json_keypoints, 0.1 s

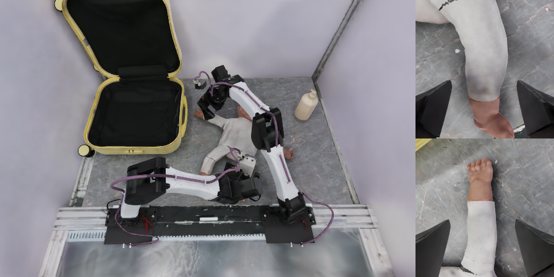R 480 -8 61, 17 55 -81, 88 -46 -13, 87. L 137 -132 51, 69 -34 -64, -41 -91 5, 82. Camera -181 -8 937, 50 1 -86, 0 -100 -1
{"right": {"points": [460.4, -74.9, 159.2, 433.5, 16.0, 68.4, 527.4, -32.8, 54.5]}, "left": {"points": [54.2, -91.1, 128.0, 115.5, -178.8, 53.4, 157.5, -85.7, 48.5]}}

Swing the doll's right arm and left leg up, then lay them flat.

{"right": {"points": [461.7, -69.0, 142.7, 436.6, 22.5, 51.7, 531.0, -27.2, 39.1]}, "left": {"points": [50.2, -91.8, 112.7, 113.0, -178.5, 38.0, 154.3, -84.6, 34.3]}}
